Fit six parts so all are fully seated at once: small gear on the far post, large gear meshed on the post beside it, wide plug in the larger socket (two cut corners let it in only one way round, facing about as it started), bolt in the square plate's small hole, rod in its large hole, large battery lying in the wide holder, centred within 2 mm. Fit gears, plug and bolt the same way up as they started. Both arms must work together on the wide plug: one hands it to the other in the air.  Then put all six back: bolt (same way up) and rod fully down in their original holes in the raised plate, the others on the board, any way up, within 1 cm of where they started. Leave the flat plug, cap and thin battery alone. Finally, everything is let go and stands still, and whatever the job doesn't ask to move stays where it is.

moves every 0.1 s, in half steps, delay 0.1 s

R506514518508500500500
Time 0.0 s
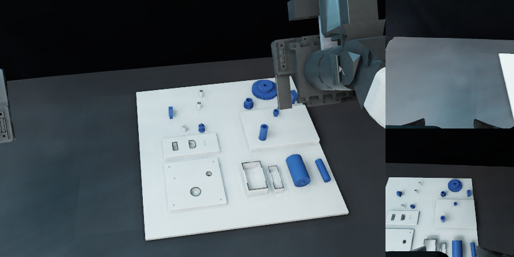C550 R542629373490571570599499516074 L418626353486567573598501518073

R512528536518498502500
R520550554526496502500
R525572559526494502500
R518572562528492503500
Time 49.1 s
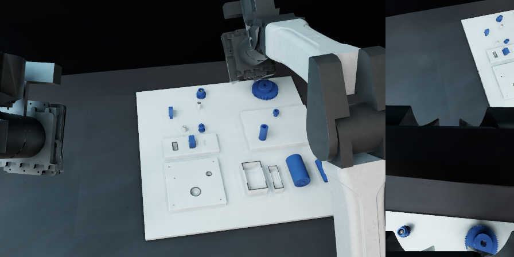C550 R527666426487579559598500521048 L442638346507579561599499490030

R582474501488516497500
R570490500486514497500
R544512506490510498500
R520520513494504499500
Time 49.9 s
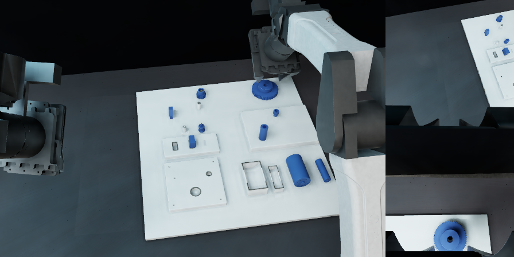C550 R539669427493583555599500513048 L442638346507579561599499490030

R503492515506502499500
R504496509504502501500
R505502505502502500500
R505504503
R503506503
R505508503
R505506503
R505502503
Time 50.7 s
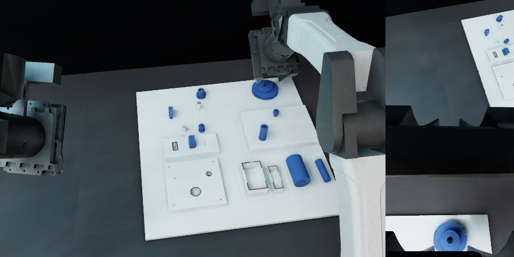C550 R539669428493583555599500513048 L442638346507579561599499490030

R503502503
R503502503
R503500503
R501496504
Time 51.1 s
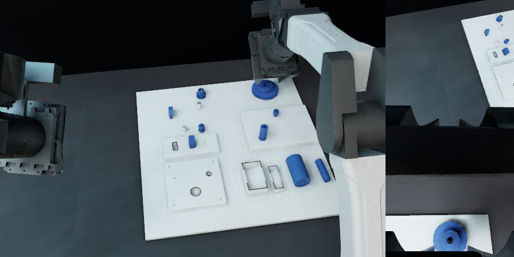C550 R539670428493583555599500513048 L442638346507579561599499490030

R501496502
hold
hold
hold
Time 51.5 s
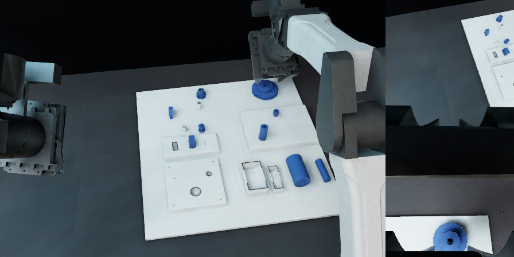C550 R539670428493583556599500513048 L442638346507579561599499490030

hold
R497506505502500500500
R494514509506498501500
R491520510508498502500
R495516505
R496508509506500499500
R494500515510500500500
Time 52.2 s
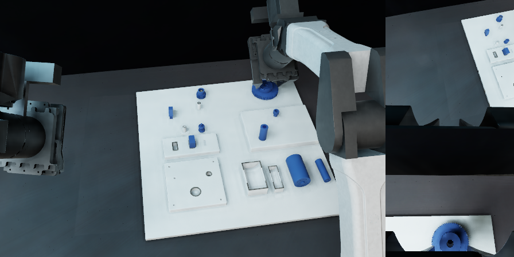C550 R539674428493582556599500513048 L442638346507579561599499490030

R494502517510500500500
R493506511508500502500
R493504511508500502500
R494502509506500501500
